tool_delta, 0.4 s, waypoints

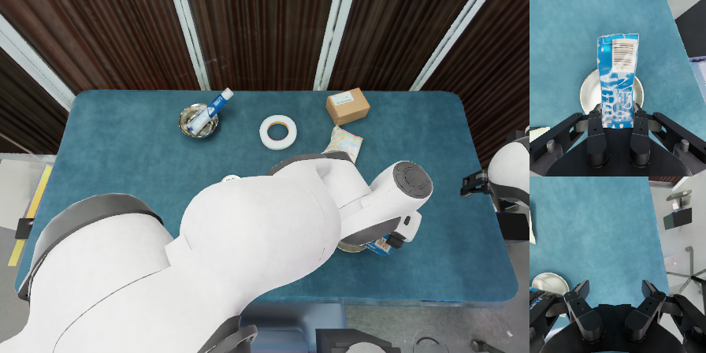R 500 631 205, 3 100 1, 96 -2 -29, 85. L 234 763 169, -1 100 -2, -53 -2 -85, 40. Camera 831, -1 92 38, 100 1 0

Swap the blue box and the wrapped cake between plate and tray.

R498499503503498500499 L499490515502500500499
